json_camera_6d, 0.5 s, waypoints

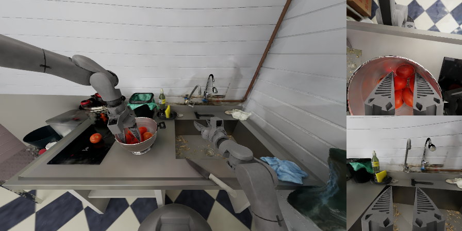R 188 46 660, -14 -32 94, 99 -7 12, 76. L -232 147 552, 8 83 56, -98 15 -10, 72. Base. Camera 514, 1 -84 -54
{"right": {"position": [0.188, 0.046, 0.660], "rotation": [-0.021, -0.946, -0.323, 0.990, -0.065, 0.125], "gripper": 0.076}, "left": {"position": [-0.232, 0.147, 0.552], "rotation": [0.167, 0.541, -0.824, -0.983, 0.155, -0.097], "gripper": 0.072}, "base": [0.000, 0.000, 0.000]}

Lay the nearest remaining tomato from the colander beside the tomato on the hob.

{"right": {"position": [0.188, 0.048, 0.660], "rotation": [-0.024, -0.946, -0.323, 0.990, -0.067, 0.121], "gripper": 0.077}, "left": {"position": [-0.234, 0.166, 0.561], "rotation": [0.167, 0.541, -0.824, -0.983, 0.155, -0.097], "gripper": 0.071}, "base": [-0.001, 0.000, 0.000]}
